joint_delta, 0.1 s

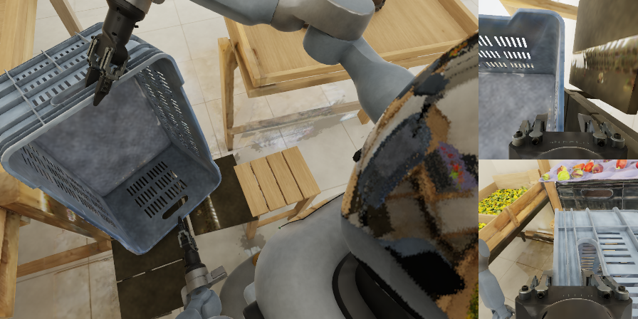R joints 36 87 -47 42 49 -35 -83, 524 213 609, -33 74 -59, 94 23 -24, 41. L joints 67 -50 31 -78 31 23 -51, 373 201 67, 97 -15 -20, -21 -5 -98, 47. Camera 69 142 1042, 38 -23 -90, -51 -86 0

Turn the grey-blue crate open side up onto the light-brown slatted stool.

R499500498503499498503479 L467489500520505491523496
